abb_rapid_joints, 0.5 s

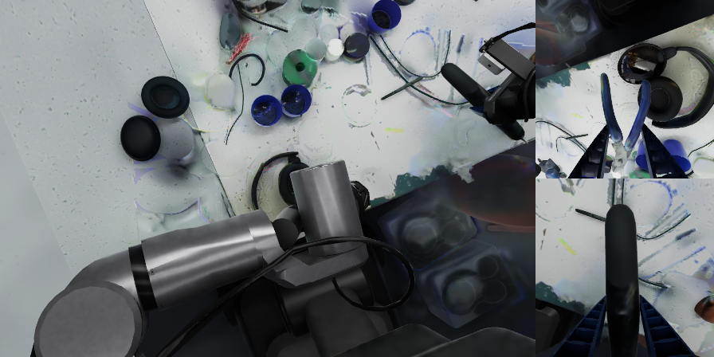R joints -69 -93 91 -105 92 -47 94, 325 -393 131, 10 3 -99, 46 -89 2, 37. L joints -84 36 -84 -111 -104 -61 10, 269 -43 144, -5 -25 -97, 25 93 -25, 38. Camera 357 104 843, -4 -7 -100, -34 -94 7
T_ROB_R: MoveAbsJ [-68.9,-93.4,91.3,-105.1,92.3,-47.4,94.4], vmax, fine, tool0;
T_ROB_R: g_MoveTo 37.3;
T_ROB_L: MoveAbsJ [-83.9,35.9,-84.3,-110.6,-103.8,-61.4,9.9], vmax, fine, tool0;
T_ROB_L: g_MoveTo 37.7;

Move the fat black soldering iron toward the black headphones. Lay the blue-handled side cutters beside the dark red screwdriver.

T_ROB_R: MoveAbsJ [-69.0,-93.5,91.3,-105.1,92.4,-47.3,94.5], vmax, fine, tool0;
T_ROB_R: g_MoveTo 0.0;
T_ROB_L: MoveAbsJ [-82.4,39.0,-84.9,-108.4,-101.2,-61.5,16.3], vmax, fine, tool0;
T_ROB_L: g_MoveTo 0.0;
